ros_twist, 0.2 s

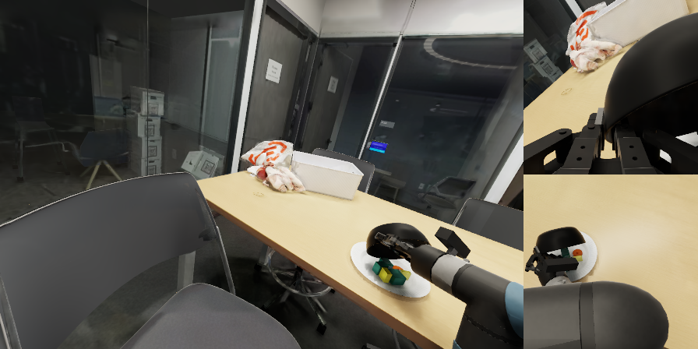R 562 84 133, 96 17 -23, 2 -85 -52, 6. Camera 93 543 442, 93 -15 -33, -10 -98 18

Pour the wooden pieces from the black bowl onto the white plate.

twist: {linear: {x: -0.015, y: 0.002, z: 0.070}, angular: {x: -0.01, y: -0.14, z: 0.00}}
gripper: {position: 0.000}
